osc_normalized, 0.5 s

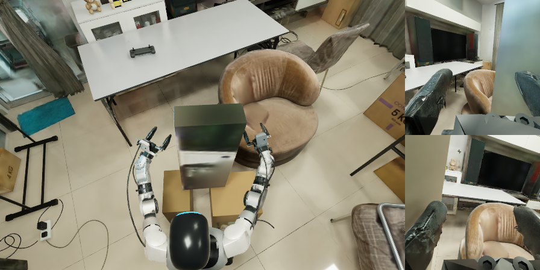R 485 -297 1050, 97 20 13, 17 -97 18, 77. L 484 136 1064, 80 -54 26, -56 -83 2, 77. Camera -88 -39 1887, 55 -1 -83, -7 -100 -3

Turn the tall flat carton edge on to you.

[0.006, 0.039, 0.010, 0.023, 0.004, 0.047, -1.00, 0.005, -0.054, -0.001, 0.001, 0.012, -0.036, -1.00]
